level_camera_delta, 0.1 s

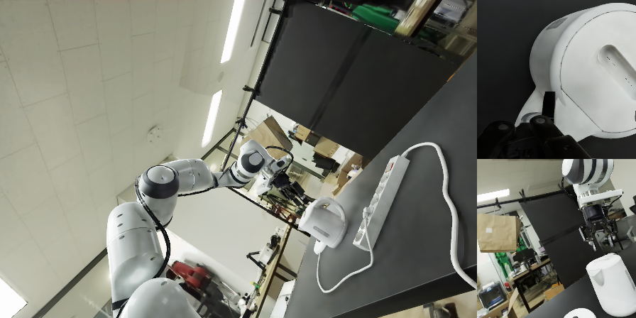R 277 148 1006, -26 95 17, -10 -21 97, 62. Camera 345, 29 -17 94, 51 86 0

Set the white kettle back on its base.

R515498500498523514500
